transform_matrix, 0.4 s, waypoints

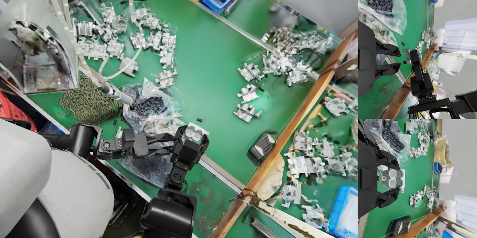R 369 -160 148, 77 18 -61, 21 -98 -2, 66. L 287 -127 128, 67 -66 -34, -63 -75 22, 21. Camera 245 -175 915, 16 12 -98, 61 -80 0
right matrix: 0.602 0.208 0.771 0.369 0.109 -0.978 0.179 -0.160 0.791 -0.023 -0.611 0.148; gripper: 0.066
left matrix: 0.403 -0.627 0.667 0.287 -0.070 -0.747 -0.661 -0.127 0.913 0.220 -0.345 0.128; gripper: 0.021

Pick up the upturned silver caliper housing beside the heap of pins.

right matrix: 0.637 0.528 0.561 0.409 0.510 -0.835 0.206 -0.178 0.577 0.155 -0.802 0.135; gripper: 0.024
left matrix: 0.553 -0.417 0.721 0.235 0.013 -0.861 -0.508 -0.001 0.833 0.290 -0.471 0.129; gripper: 0.022
